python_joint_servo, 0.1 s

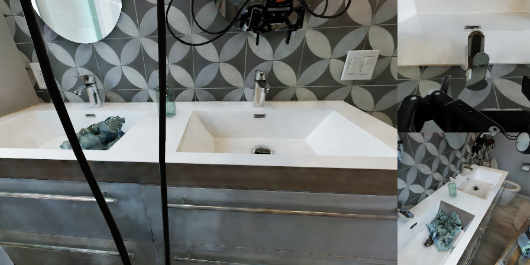R joints -9 26 -15 -76 22 117 -43, 733 -224 247, 34 9 -94, -25 97 0, 88. Camera 14 -273 272, 82 37 -44, 39 -92 -4
arm.servo_j([-0.159, 0.449, -0.266, -1.322, 0.381, 2.046, -0.748])
arm.gripper.move(0.088)

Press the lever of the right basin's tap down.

arm.servo_j([-0.160, 0.454, -0.266, -1.316, 0.383, 2.042, -0.746])
